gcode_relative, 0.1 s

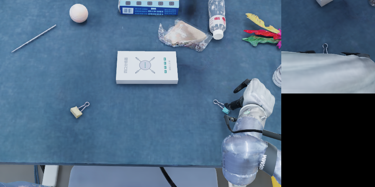R 347 -238 53, 37 56 -75, 84 -55 0, 46, tips -17 97 110, -35 136 128, -33 76 79, -49 76 68, -62 75 55. L 363 455 196, 52 -38 -76, 85 12 52, 104, tips 9 67 133, 21 161 136, 30 74 94, 41 75 75, 56 74 64. Camera -4 2 715, 47 2 -88, 5 -100 0

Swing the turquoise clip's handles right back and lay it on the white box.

T1 G91 G1 X-0.1 Y0.9 Z0.0 A0.2 B0.0 C-0.1 S43.8
